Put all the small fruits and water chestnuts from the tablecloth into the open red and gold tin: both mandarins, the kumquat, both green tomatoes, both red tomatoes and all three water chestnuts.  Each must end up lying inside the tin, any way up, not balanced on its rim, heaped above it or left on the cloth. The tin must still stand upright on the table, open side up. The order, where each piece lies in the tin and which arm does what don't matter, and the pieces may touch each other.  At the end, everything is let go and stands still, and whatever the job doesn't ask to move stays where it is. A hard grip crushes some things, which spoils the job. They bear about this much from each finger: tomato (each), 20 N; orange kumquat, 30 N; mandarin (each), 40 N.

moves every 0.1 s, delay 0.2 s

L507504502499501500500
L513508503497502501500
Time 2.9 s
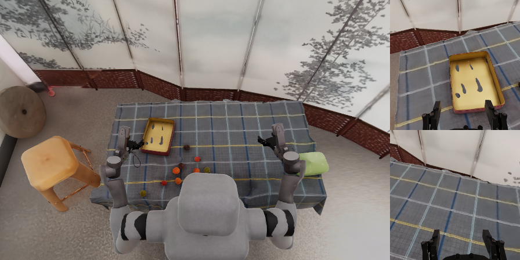C560 R589784401482557580597496524070e586777275 L415786399519557580597503474070e418777273

L523514505496504502494
L529517507495505502494
L531518507494505502500
L531517507495505502494
L531517508495506502495
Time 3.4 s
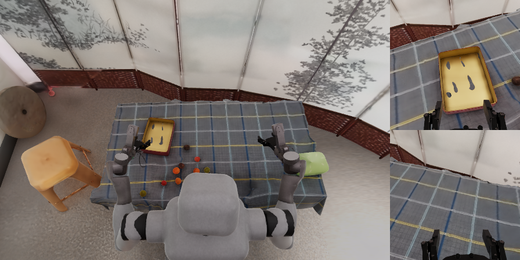C560 R589784401482557580597496524070e586777275 L426793401522564574595504468065e419777277

L530518507494506502500
L530517507494505502495
L531517508495505502495
L531517508495505502500
L531518507494505502495
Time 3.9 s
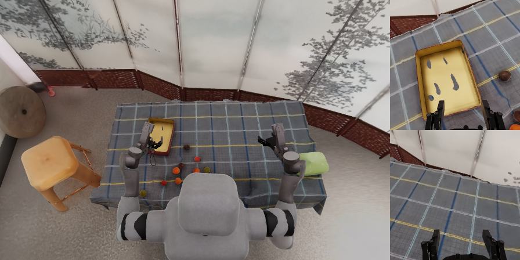C560 R589784401482557580597496524070e586777275 L443802405526572564591504458056e420778285

L532517507494505502500
L531516507495505502500e513501519
L531517508495506502500e515501519
L532517507495506501500
L531517507495505502495
